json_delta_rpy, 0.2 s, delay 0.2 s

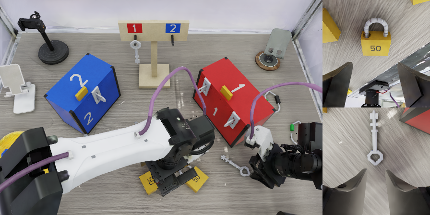R 172 -281 52, 32 45 -83, 80 -60 -2, 29. L 156 7 71, -1 5 -100, -87 -49 -1, 78. Camera 5 0 720, 48 -2 -88, -1 -100 2

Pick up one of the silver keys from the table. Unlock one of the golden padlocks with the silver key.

{"right": {"position": {"x": 1.2, "y": 1.4, "z": -2.6}, "rotation": {"roll": 0.3, "pitch": 0.0, "yaw": -0.1}}, "left": {"position": {"x": 0.0, "y": 0.0, "z": -3.0}, "rotation": {"roll": -0.2, "pitch": 0.1, "yaw": 0.2}, "grip": 0.90}}
